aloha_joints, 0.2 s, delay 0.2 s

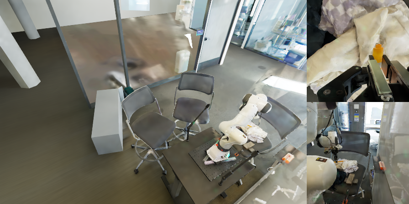R joints 9 27 6 -122 -8 150 83, 550 153 74, 1 -1 -100, 89 46 0, 17. Camera -1005 -416 1484, 33 67 -66, 90 -44 0
[0.160, 0.476, 0.105, -2.134, -0.137, 2.612, 1.456, 0.20]

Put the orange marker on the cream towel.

[0.191, 0.536, 0.084, -2.101, -0.153, 2.640, 1.499, 0.00]
